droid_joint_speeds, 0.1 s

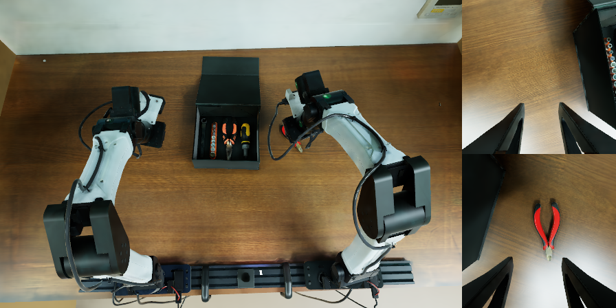R joints 13 108 80 -50 -2 -5, 390 -155 98, 20 9 -97, 32 -95 -2, 53. L joints 3 96 67 -38 7 15, 388 248 124, 40 -10 -91, -24 -97 0, 40. Camera 23 35 914, 35 0 -94, -3 -100 -1

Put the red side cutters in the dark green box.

[-0.05, -0.01, -0.09, 0.06, 0.01, -0.12, 0.44, 0.00, 0.00, 0.00, 0.00, 0.00, 0.00, 0.58]
